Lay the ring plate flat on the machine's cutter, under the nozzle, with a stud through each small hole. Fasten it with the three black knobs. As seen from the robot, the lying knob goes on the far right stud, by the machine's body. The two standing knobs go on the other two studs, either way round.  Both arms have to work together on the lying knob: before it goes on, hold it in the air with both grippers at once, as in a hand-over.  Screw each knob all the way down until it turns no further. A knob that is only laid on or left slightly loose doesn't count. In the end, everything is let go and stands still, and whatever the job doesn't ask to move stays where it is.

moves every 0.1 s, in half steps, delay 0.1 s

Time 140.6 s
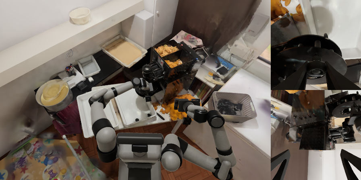C557 R562691358505564577400503505089e597706268 L510754412503597525401507485030e436684351

L499508502
L497508501
L498510503
L497510501
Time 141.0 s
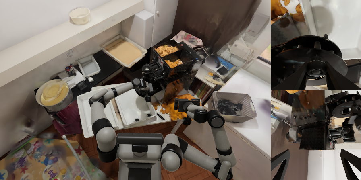C557 R562691358505564577400503505089e597706268 L510755413503597526401507485030e436685351

L498512499
L501512498
L501510498
L501506498
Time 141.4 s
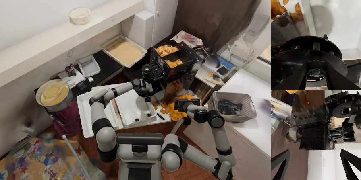C557 R562691358505564577400503505089e597706268 L510757413502596526401507485030e436685351

L501506496
L499506497
L502506497
L502504497
L499504497
L499506497
L501504498
L501504496
L499506497
L499504497
L501506496
L502506497
L501504498503518499490
L501504498504534501490
L501504498504540498504
L501504498504538498500
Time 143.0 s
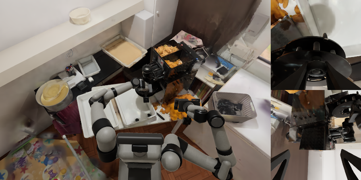C557 R562691358505564577400503505089e597706268 L510757413507596528400506504030e436685351

L503502499506538499500
L503502499506540499500
L503502499506540499500
L503500499506538499490
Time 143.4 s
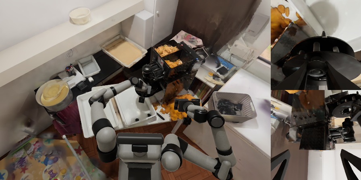C557 R562691358505564577400503505089e597706268 L510757413517594528406506533030e436684351

L503500499506538499490
L504500501506540499504
L504498501511556509500
L504498501517570518490
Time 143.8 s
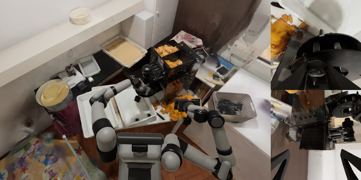C557 R562691358505564577400503505089e597706268 L510757412524593527422502563030e438684351

L504498501519576522490
L502498501521578523504
L502496501515546517519
L503494499507514507517e518462498
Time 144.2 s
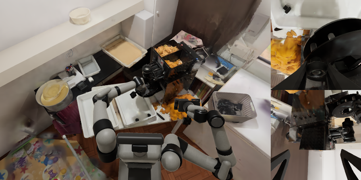C557 R562691358505564577400503505089e597706268 L510758412524593526460485591036e442682352

L502492501492462490511e497490501
L501482510485422478500
L499488504479410474500
L485508497475410476500
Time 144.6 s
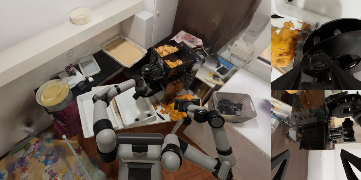C557 R562691358505564577400503505089e597706268 L512755413525593528425500566047e440683351

L488512497475408476500
L492500502478408476500
L492494504479410474500
L490496501478410476500
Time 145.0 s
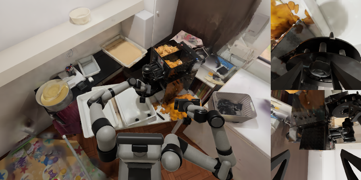C557 R562691358505564577400503505089e597706268 L512756413525593527403525504047e432688349

L489502498486448488482
L491500496497486498482
L494496501502500501485
L496496502502500501490
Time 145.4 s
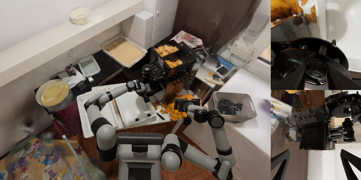C557 R562691358505564577400503505089e597706268 L511758412524593527407530480033e429690348

L496496502511538512491
L496496502521576523491
L495498504522590529490
L497494505523590530490
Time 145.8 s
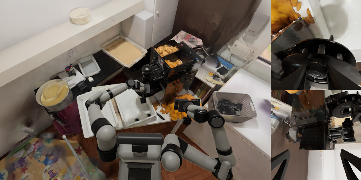C557 R562691358505564577400503505089e597706268 L511758412525593526405519525032e432688349

L498494506525590528490
L501492506525590528490
L504490505526590526490
L505492503526590526491
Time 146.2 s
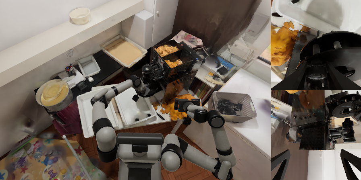C557 R562691358505564577400503505089e597706268 L510758412524594525439495579035e439684352

L507490504518554517489
L514488504508518505488
L515490503504502498489
L516490501502502497489
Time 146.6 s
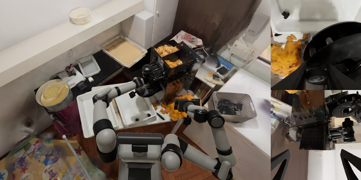C557 R562691358505564577400503505089e597706268 L508759412522594525459485590035e442682352

L515490503
L515488503
L515488503
L514488504
L515488503
L515490503
L515490503
L515488503
L515488503
L515488503504502498514
L515486503504502498514
L515486503494464487510
L505492503482422476500e478526500
